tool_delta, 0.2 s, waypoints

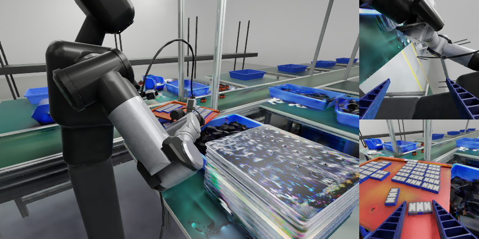R 80 386 897, 23 22 95, 97 0 -23, 50. L -154 301 719, 53 27 -81, -15 -91 -40, 103. Camera 556, 0 40 92, 100 0 0

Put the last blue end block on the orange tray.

R517500486500500500501 L500500500
